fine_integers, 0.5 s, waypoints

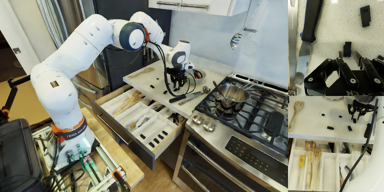R 733 -90 21, 0 0 -100, 5 100 0, 36. Camera -77 -525 638, 56 55 -62, 69 -72 -1
73256,-8991,2094,860,31402,23,3571

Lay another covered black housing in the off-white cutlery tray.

73235,-8984,1321,883,31406,40,3629
